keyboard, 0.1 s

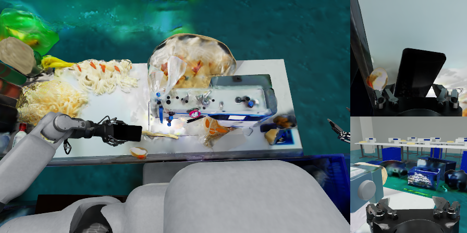R 601 715 218, -47 26 84, 87 -1 49, 88. L -217 892 187, 61 79 10, -12 -3 99, 76. Camera 945, 0 96 28, 100 0 0

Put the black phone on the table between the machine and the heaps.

L> a4 f1 w4 x16
